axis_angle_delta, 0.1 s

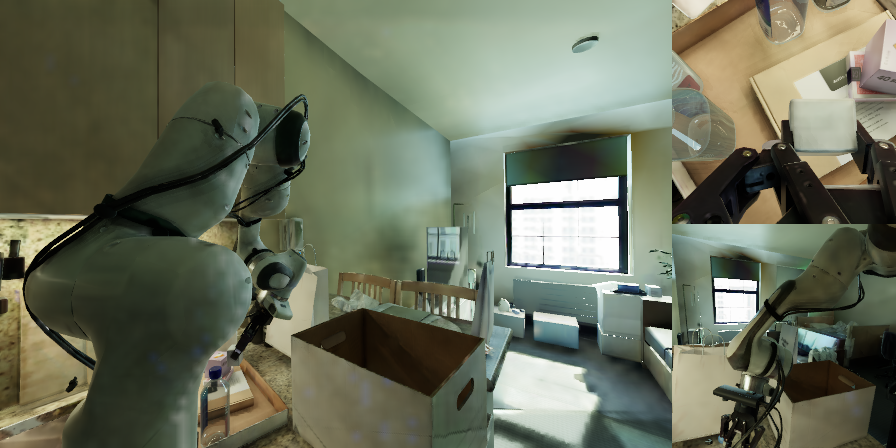R 376 392 168, -35 43 -84, 77 64 0, 44. Camera -105 -336 541, 80 59 1, 59 -80 -1

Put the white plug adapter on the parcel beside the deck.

position: 0.1 3.2 -4.6; rotation: 0.38 0.40 -0.83 3.6; gripper: 0.4
